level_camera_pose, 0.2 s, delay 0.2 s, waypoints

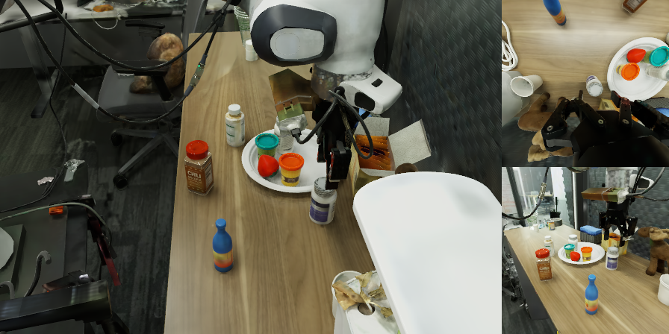R 129 524 597, -1 100 0, -8 0 100, 64. Camera 635, 0 65 76, 100 1 0
R532631399499600500492500600064

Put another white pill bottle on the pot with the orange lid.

R532635399500600500493500600064
